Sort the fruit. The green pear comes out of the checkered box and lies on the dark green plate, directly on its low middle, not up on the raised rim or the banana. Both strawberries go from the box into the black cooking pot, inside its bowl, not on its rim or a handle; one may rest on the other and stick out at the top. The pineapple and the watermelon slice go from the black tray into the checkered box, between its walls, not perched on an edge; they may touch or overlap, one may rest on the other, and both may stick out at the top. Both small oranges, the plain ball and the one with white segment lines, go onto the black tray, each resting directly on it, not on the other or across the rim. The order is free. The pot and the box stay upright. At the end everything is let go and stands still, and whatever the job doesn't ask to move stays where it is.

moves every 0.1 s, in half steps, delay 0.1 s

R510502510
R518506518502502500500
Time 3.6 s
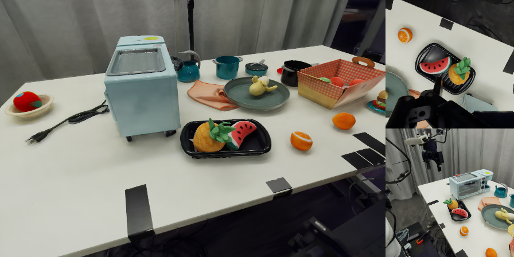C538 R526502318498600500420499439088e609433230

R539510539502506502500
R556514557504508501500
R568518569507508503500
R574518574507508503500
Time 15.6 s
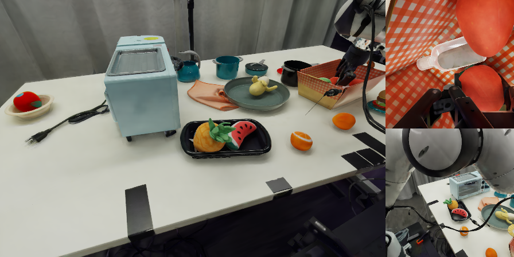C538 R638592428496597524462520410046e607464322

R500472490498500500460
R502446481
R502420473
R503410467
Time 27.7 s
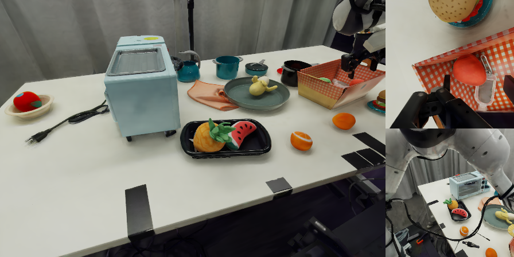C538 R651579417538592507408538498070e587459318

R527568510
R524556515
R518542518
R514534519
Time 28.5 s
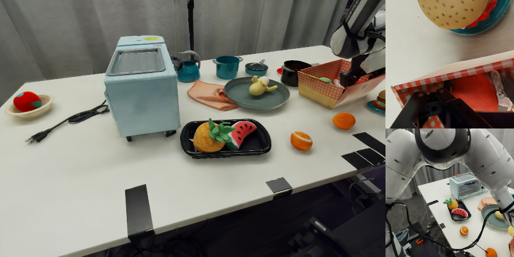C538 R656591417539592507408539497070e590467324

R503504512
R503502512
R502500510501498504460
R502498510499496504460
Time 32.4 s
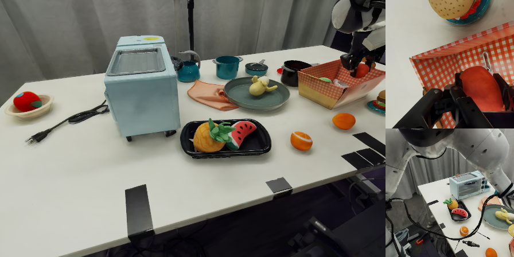C538 R646572419537593508407537494044e587456316

R425444539493470516490
R426454545491468516490
R429466550491466516490
R428474555494466518490
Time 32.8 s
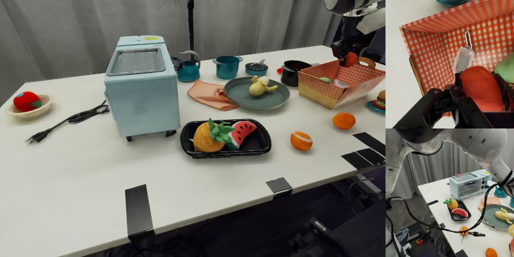C538 R635564425531595510407532480044e588454314

R427480559494466518490
R428486563494466518490
R429492567494466518490
R430500573496466517490
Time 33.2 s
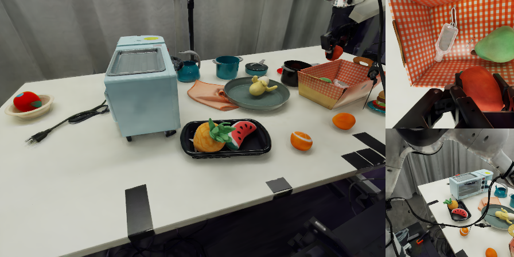C538 R624560432523597511409525466044e589456315

R433514576498466517490
R433522578498464517490
R435538578498464517490
R439548577498464517490
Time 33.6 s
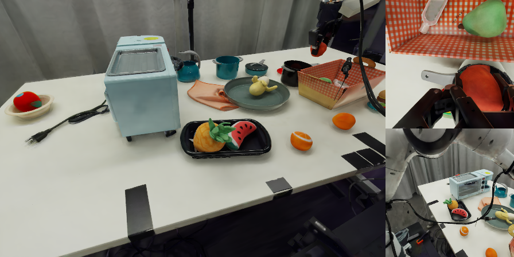C538 R614561441514598513414519452044e590461319

R450562572499468515490
R461568564499470515490
R472562551501476512490
R482558541500482510490
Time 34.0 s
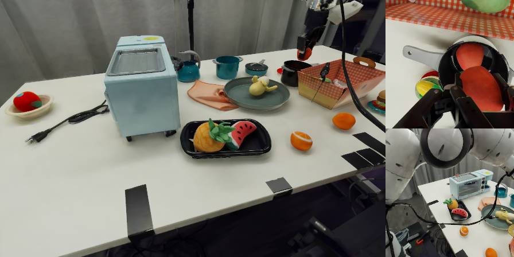C538 R608567448509599514419515443044e591468324

R487550534502488508490
R490542529501492506490
R490538527501492506490
R489532525501494506490
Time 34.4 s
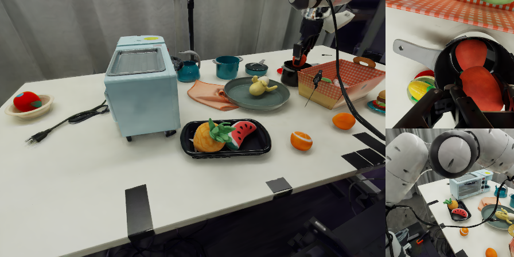C538 R607574450507599513421514440044e592473328

R491528523502494508490
R492526520502494508490
R494526518502494508490
R496526517503494505490
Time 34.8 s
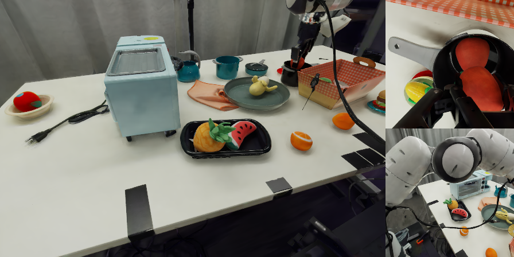C538 R606578452507599513421514440044e592477329

R493524516503494505490
R493520516503494505490
R493514516504494507490
R493512516504494507490
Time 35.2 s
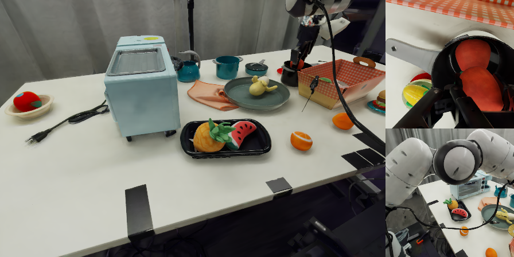C538 R607579452507599512421514440044e593478330

R493510516504494507490
R493510516503494505514
R495510515503494505512
R496508511503496503512
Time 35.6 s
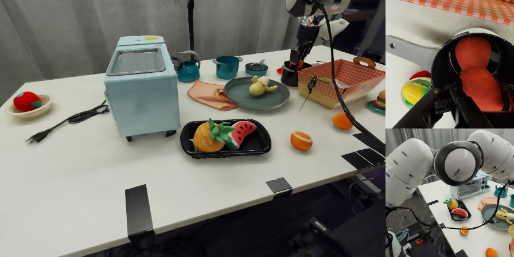C538 R606580453505599514422512438049e593479330

R497504507502498502506
hold
hold
R500496498
